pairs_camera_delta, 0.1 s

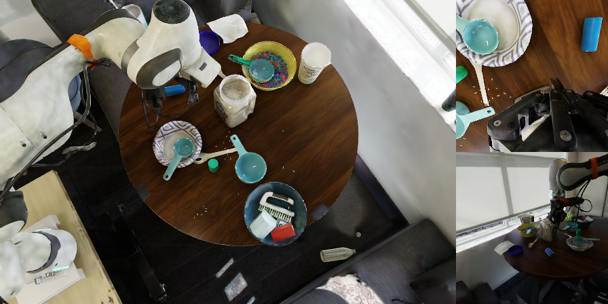R -102 -165 929, 0 29 96, -19 -94 29, 1. Camera 968, 0 -29 -96

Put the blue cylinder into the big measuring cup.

position x=-12 y=-15 z=-9 rotation rx=-0.4 ry=+0.1 rz=-0.1 grip=+40
